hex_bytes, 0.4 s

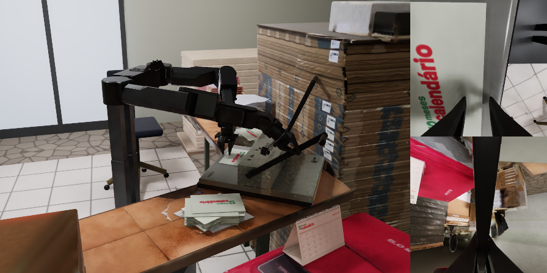R 350 570 1394, 73 63 -27, 32 3 95, 7. L 103 733 1785, 1 100 0, -94 1 35, 29. Camera 807, 0 34 94, 100 0 0

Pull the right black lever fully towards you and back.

800800800800800800FFF804801802800800800BAD
